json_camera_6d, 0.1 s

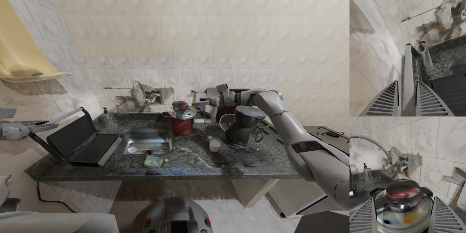R 165 -107 717, -78 -1 63, 59 -39 71, 119. L -649 40 509, -11 -6 99, 94 33 12, 38. Base. Camera 548, 0 -87 -50
{"right": {"position": [0.165, -0.107, 0.717], "rotation": [-0.238, -0.922, -0.305, 0.585, -0.386, 0.713], "gripper": 0.119}, "left": {"position": [-0.649, 0.040, 0.509], "rotation": [0.334, -0.942, -0.019, 0.936, 0.329, 0.125], "gripper": 0.038}, "base": [0.000, 0.000, 0.000]}

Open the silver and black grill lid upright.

{"right": {"position": [0.165, -0.107, 0.717], "rotation": [-0.240, -0.922, -0.304, 0.586, -0.387, 0.712], "gripper": 0.120}, "left": {"position": [-0.653, 0.019, 0.491], "rotation": [0.325, -0.945, -0.028, 0.939, 0.319, 0.127], "gripper": 0.043}, "base": [0.000, 0.000, 0.000]}
